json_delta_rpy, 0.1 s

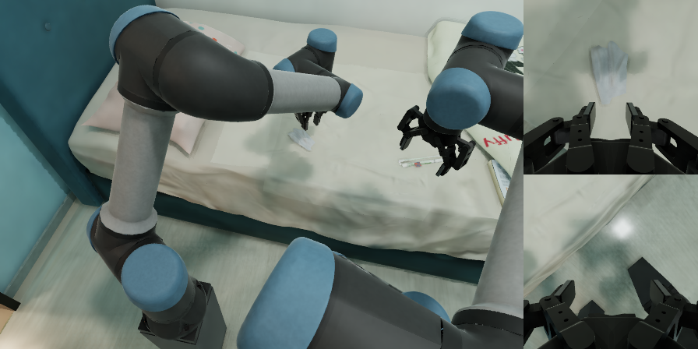R 323 -250 312, -2 -1 -100, -68 -74 2, 85. L 605 -7 108, 1 -1 -100, 65 -76 1, 36. Camera -194 1 864, 59 11 -80, 19 -98 0

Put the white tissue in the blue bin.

{"left": {"rotation": {"roll": -0.2, "pitch": 0.1, "yaw": -0.1}}}
